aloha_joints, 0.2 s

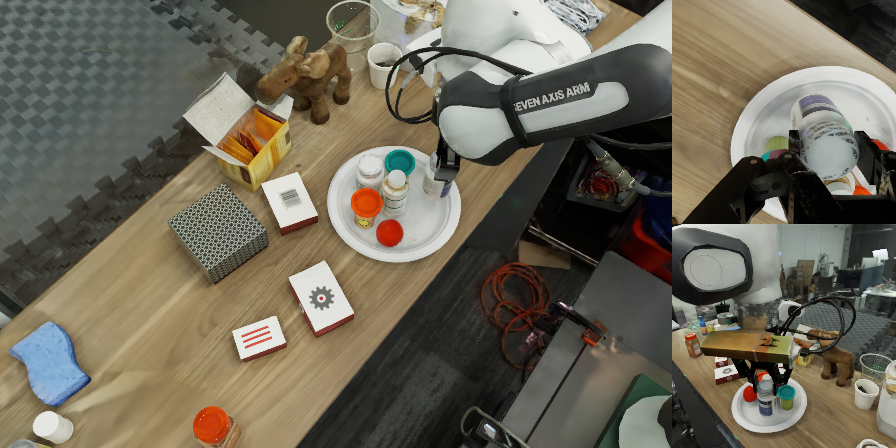R joints -24 5 12 -137 -3 141 -42, 488 -101 121, 0 0 -100, -51 86 0, 40. Camera 281 404 898, 30 -36 -88, -77 -64 0
[-0.424, 0.083, 0.215, -2.388, -0.044, 2.456, -0.732, 0.48]

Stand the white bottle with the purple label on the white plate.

[-0.412, 0.195, 0.212, -2.345, -0.088, 2.516, -0.710, 0.00]
